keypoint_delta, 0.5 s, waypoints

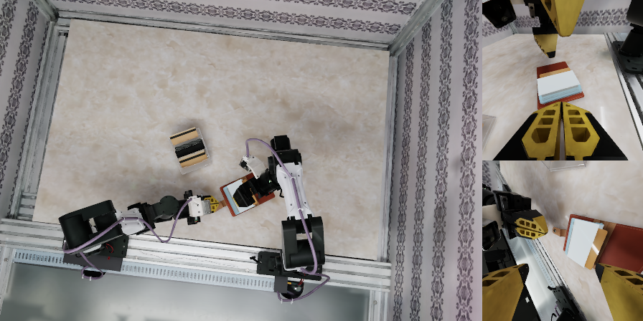R 16 1357 143, -60 75 -27, 60 65 47, 92. L -84 1396 116, 91 38 18, 17 6 -98, 0. Camera 1451, 0 98 18, 100 0 0

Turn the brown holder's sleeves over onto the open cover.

R463498466531582566595509559 L479494478484526513481528513
